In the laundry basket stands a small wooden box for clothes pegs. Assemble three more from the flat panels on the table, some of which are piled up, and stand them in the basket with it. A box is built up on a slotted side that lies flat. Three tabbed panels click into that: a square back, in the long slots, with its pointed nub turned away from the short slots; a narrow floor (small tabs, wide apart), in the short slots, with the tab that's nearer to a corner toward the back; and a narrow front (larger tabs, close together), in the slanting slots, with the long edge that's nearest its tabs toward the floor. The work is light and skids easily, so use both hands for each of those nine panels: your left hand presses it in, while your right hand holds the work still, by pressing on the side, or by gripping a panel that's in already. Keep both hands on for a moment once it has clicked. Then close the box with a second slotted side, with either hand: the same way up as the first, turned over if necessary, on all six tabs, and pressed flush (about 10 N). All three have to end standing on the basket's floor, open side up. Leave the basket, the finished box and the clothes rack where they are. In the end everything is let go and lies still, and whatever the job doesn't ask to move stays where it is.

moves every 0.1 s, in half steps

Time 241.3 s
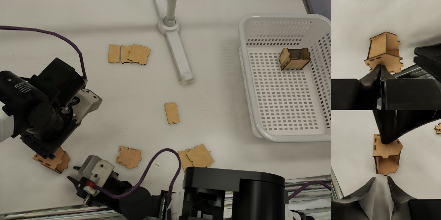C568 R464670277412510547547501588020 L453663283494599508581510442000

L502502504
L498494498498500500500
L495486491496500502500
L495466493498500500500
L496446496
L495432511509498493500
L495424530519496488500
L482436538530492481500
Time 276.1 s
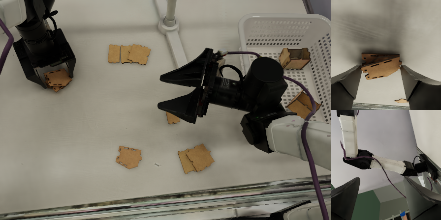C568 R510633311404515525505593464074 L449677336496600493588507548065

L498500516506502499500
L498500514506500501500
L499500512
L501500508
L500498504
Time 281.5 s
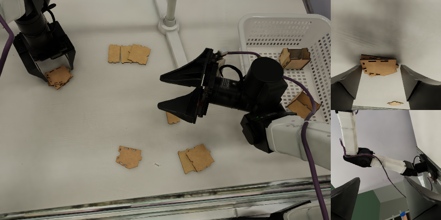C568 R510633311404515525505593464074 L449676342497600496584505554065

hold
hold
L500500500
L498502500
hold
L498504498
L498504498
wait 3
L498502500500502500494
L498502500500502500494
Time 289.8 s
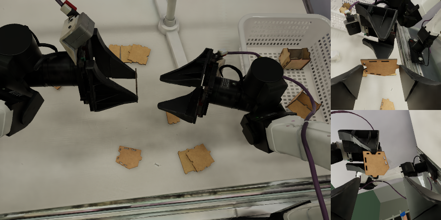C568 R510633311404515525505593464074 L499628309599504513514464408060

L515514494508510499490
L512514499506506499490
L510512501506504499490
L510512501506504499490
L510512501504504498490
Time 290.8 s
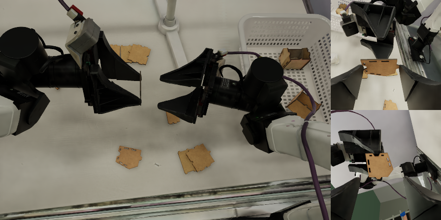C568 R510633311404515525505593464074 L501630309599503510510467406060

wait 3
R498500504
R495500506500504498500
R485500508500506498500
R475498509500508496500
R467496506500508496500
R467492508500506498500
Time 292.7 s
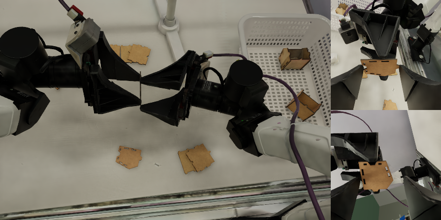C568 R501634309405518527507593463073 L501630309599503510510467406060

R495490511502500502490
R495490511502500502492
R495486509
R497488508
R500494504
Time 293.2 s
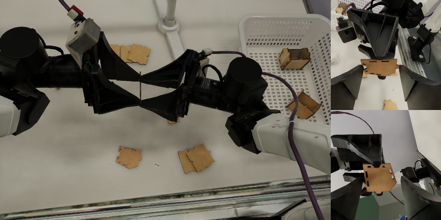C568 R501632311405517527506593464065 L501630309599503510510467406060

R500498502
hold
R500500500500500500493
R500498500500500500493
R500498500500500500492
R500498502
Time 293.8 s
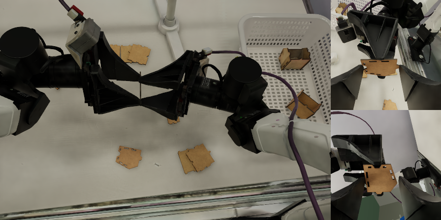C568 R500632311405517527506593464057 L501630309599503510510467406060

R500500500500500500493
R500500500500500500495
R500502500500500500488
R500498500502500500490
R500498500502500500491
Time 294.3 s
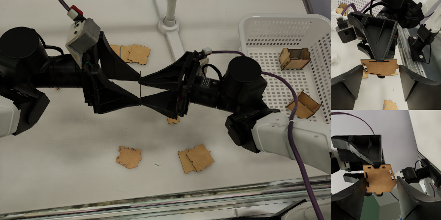C568 R500633311405517527506593464051 L501630309599503510510467406060

R500498500502500500492
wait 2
L500500498500500500521
L500500500500500500521
L500500500500500500518
hold
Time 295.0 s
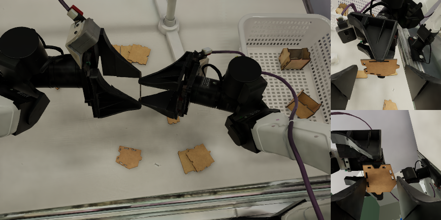C568 R500633311405517527506593464051 L501630309599503510510467406080

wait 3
L494500495500502500500
L487498492500506500500
R500500498 L467490492502502496500
L446480494505500492500
R506508497500500496490 L423482501504486486500
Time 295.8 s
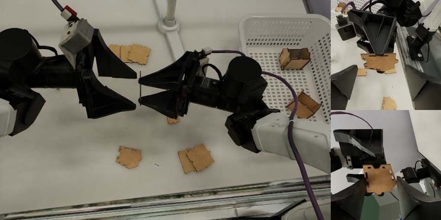C568 R500632311405517527506593464051 L497630309599502510510466406080

R514514498501500492490 L413480506502474482500
R514524498506502485490 L413496504496466483500
R516534498511506477490 L415506503489460487500
R507538495517506470490 L417510505487456492500
R497544494524506462490 L417516507482452498500
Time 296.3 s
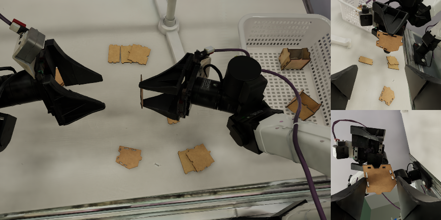C568 R501636311407523529514595471051 L481633309595497532528458414080

R483548488527502457490 L417520507481450506500
R472548483529498453490 L415532505475448511500
R468546480532494451490 L411542502470450519500
R472546483534494447490 L407552500467450526500
R474550483534492447490 L404556497466454532500
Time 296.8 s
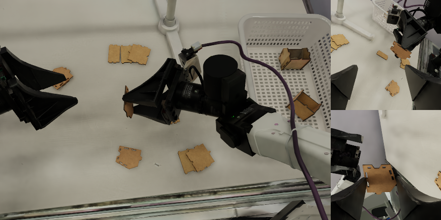C568 R495641308412537531535593488051 L468631309583504556552455427080

R474550481532490445490 L404558491466458538500
R476552481532486445490 L404550493465462542500
R476554481530484445490 L404540493469466547500
R478562481529482443490 L404536491468472549500
R480574480525482440490 L403538485466476551500
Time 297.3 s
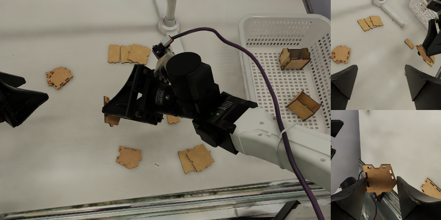C568 R486646304422553532560579516051 L449635310559532574580464451080

R483576476525480440490 L401536483466482553500
R485572476523478440490 L402534481466486553500
R487566476523474442490 L404532481464492554500
R486562478521472442490 L406530479464494554500
R487558474521470442490 L406524479464500552500
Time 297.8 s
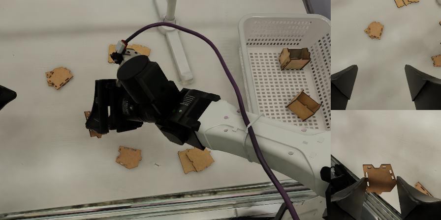C568 R478653300433568530574556538051 L431637310538560571592484465080

R487556472519470442490 L404522477464502552500
R489554469516468443490 L405518481464504548500
R491552469516466443490 L411514484467506545500
R493552469514464443490 L429508488474506535500
R495550469512462443490 L443504492479506526500
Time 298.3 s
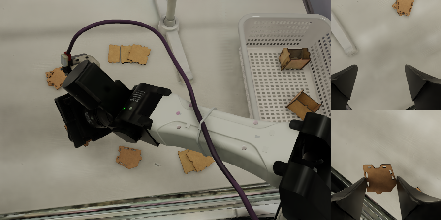C568 R470657296444579527575533558051 L416639310521578559594501465080

R496550467510460443490 L463502490486504517500
R500548466510460443490 L477498493491502509500
R506548464508458443490 L487498492495502506500
R510548463507458440490 L492496495
R504546468504458444490 L492494497
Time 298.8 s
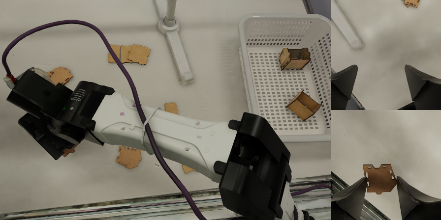C568 R460661292459589522561509579051 L412640310516582555593506464080

R497544472504460450490 L494494497
R493550477504468460490 L494494497
R494552481503476470490 L494494497
R506546487503484476490 L496494498
R515548490502490480490
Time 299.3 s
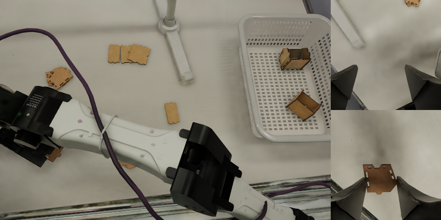C568 R452667290465592518547500588051 L412639309516582555593506464080

R523546493502494484490
R523546493500498486490
R521550492500498486490
R521544492499500488490
R521544492499500488490
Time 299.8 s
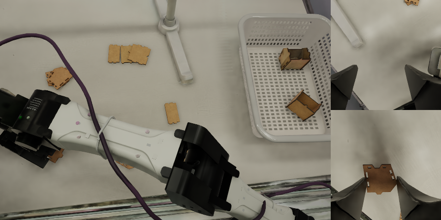C568 R452670290466592518545499589051 L412639309516583554593506463080

R527550491498500484490
R527544491498500484490
R525540491500500486490
R525540491500500486490
R527540489498500486490
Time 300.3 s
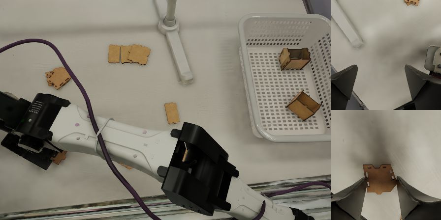C568 R453673290468593518545498589051 L412639309516583554593506463080

R525532491498500486490
R523528491499500488490
R523528491499500488490
R523528491499500488490
R523526491499500488490
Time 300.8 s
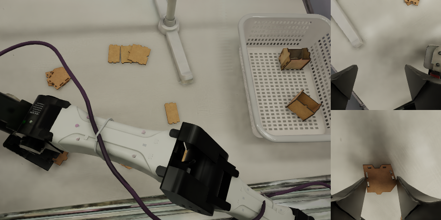C568 R454675289469593518545498589051 L412639309516583554593506463080

R521520492499500488490
R517514494499500490490
R513512495499500492490
R510508497
R506504499
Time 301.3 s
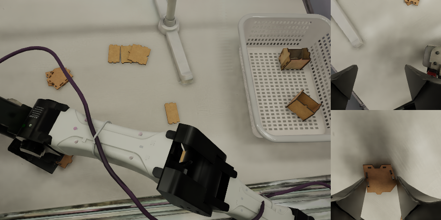C568 R456677288474595518545496589051 L412639309516583554593506463080

hold
R498496502
R498496502
R496496502
R496496502
R496496502
R496496502
R496496502
R496496502
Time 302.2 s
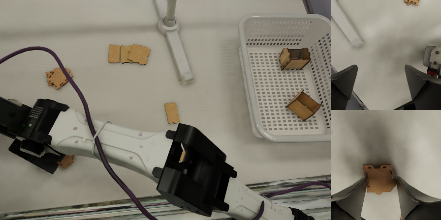C568 R456677288474595517545496589051 L412639309516583554593506463080

R496496502
hold
hold
hold
R502504500
R502504498
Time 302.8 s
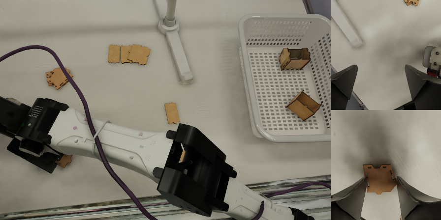C568 R456677289473595518545496589051 L412639309516583554593506463080

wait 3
R496502502500500504490
R490502503501500506490
R492506503501500508490
R492508503503500508490
R498508502501500506490
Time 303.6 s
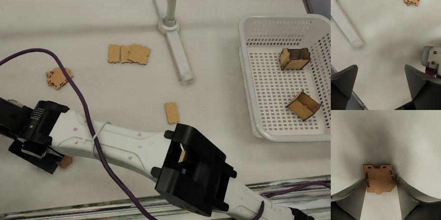C568 R455679289473595518545496589051 L412639309516583554593506463080

R498500502501500506490
R498500502501500506490
hold
hold
hold
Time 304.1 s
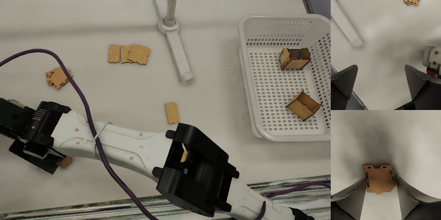C568 R455679289472594518545496589051 L412639309516583554593506463080

R498500502500500504518
R498500502500500504518
R498500502500500502516
R504500504
R504500502
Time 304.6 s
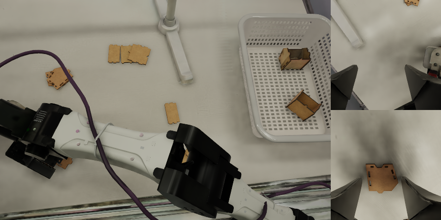C568 R455679288470594518545497589067 L412639309516583554593506463080

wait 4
R508496497498500496500
R515490496499500494500
R515470496499500494500
R517448496496502496500
R528430499496506498500
R532412506496512504500
R553410508494516503500 L506502499498494496460
R573412510492522503500 L513504495499488494460
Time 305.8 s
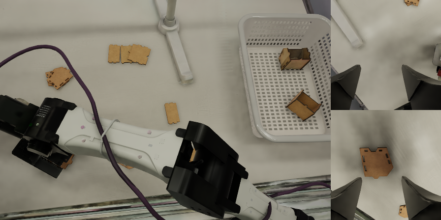C568 R462674288476596517547496588067 L412639309516583554593505464055

R585424510490524501500 L517506494497482490460
R588440506488524501500 L534512484498476486481
R586452504488522499500 L549520473494472483485
R587458500488522497500 L562530465490470479495
R556460500492518501500 L545526473490474485500
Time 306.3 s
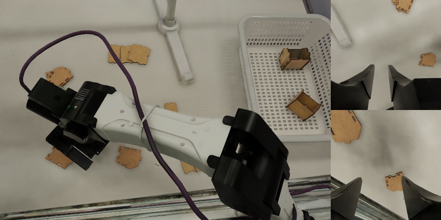C568 R481668290483597515557498582067 L419639307517581557597497475023

R558458501492518501506 L548532469490470485500
R566460501492520501506 L556538464488466483500
R578462501490520499500 L567544455488464481500
R586464504490522499500 L572540454488462479500
R584466505492524499500 L567538457490458479500
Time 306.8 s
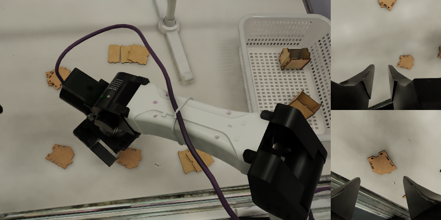C568 R495666291488599512565498576073 L433642300519581556598484490023

R580472501492522499500 L563540461488458481500
R580480501490522497500 L563542463488460481500
R582484501490522497500 L560542465490462483500
R587488500491522495500 L560544465490464483500
R567486497492518497500 L541536474493470489500
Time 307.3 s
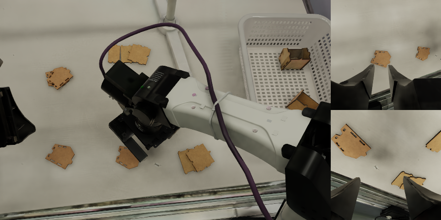C568 R513667292495600509574498567073 L448647292522580555596471504023

R564486499494516497500 L530532481495476493500
R566488499494516497500 L524530485494480495500
R582492501494518495500 L529534477494488497500
R564488503496516498500 L520532480496490500500
R554492506498514498500 L507528489498492502500
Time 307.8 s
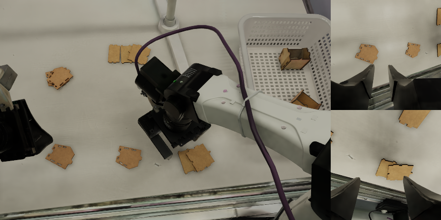C568 R526668292500600506581497559073 L456648288525580554594466508023

R544496505498512500500 L496524496497492506500
R546502505498512498500 L494524499497494506500
R540500506500510500500 L496522498497496506500
R525500507502508502500 L494522497499496506500
R515500506 L494522497499496506500
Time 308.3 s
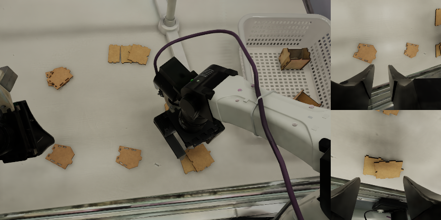C568 R535671292503600503584496553073 L457649288525580555593465509023

R511500505502504502500 L492522499499496508500
R509500505 L492524499497496508500
R508500505500504500500 L492522499497496508500
R506498503 L492518499499496506500
R504498502 L494512499
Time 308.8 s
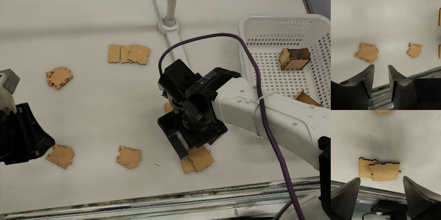C568 R537673292503600503585496552073 L456651287523581554594467510023

R506502499 L496506502
R506500499
R504496500
R500490504
R500490504
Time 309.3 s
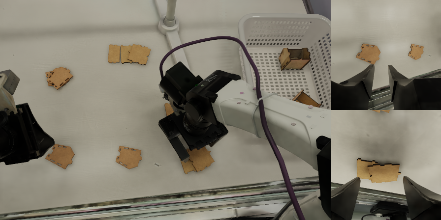C568 R538674292503600503585496552073 L456652288522581555594468511023

R500488504
R500490504
R498490504
R498490504
R498492502
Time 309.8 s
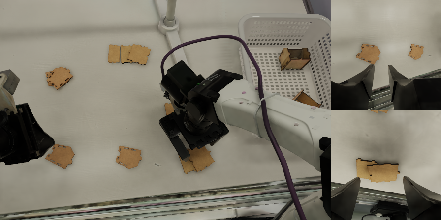C568 R538674292503600503585496552073 L456652288522581555594468511023

R498494502
hold
hold
hold
hold
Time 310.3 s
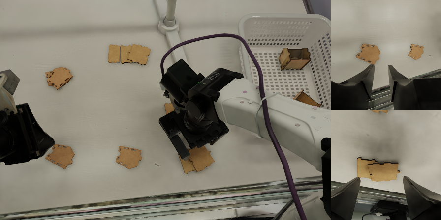C568 R537673292503600504586496552073 L456652288522581555594468511023

hold
R496504502498500502500
R491508505499498506500
R493518505499498510500
R497528506499498512500
R502536500497498510500
R507542493495498508500
R503538488493496505500
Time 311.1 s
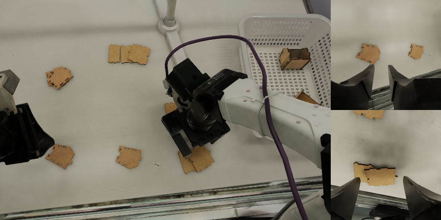C568 R538675294499600504586499551073 L456652288522581555594468511023

R501534488494496503500
R501530490494496501500
R503528488494498499500
R504528486492498499492
R506528485492498499492
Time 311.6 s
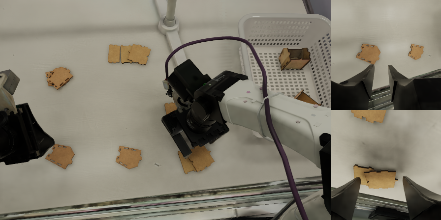C568 R538676294498600505586500551071 L456652288522581555594468511023

R506528485492498499490
R506528485492498499495
R506522487492498497494
R501514494
R498508498498500500494
